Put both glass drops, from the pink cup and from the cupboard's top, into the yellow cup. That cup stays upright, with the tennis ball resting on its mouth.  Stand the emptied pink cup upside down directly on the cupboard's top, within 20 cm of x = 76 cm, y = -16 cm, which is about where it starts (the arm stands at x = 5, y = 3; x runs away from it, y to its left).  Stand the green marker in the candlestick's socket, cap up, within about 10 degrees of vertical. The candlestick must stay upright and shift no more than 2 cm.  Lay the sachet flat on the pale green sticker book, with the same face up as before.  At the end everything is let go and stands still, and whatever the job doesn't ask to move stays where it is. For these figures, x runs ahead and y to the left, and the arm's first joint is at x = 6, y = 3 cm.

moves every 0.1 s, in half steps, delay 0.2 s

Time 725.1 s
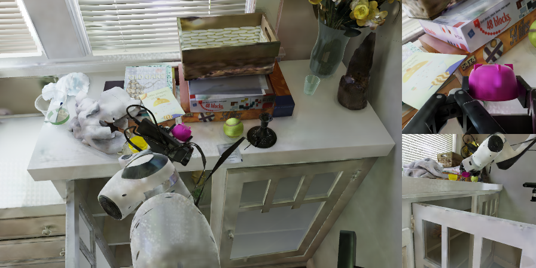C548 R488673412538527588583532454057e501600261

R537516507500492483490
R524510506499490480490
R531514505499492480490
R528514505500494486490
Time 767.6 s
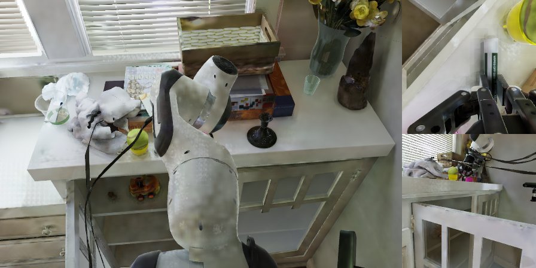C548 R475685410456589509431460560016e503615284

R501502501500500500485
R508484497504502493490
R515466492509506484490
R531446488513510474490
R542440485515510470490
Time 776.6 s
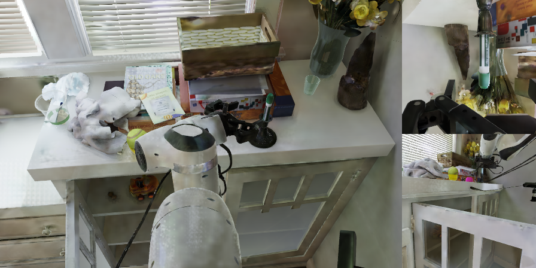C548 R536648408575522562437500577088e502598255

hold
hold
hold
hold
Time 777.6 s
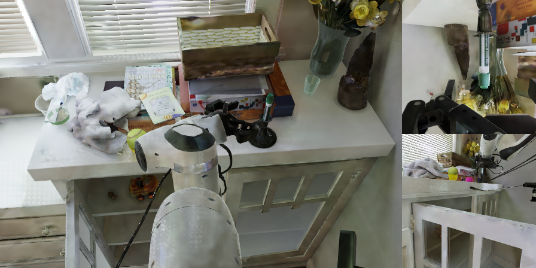C548 R536648408575522562436500577088e502598255

done
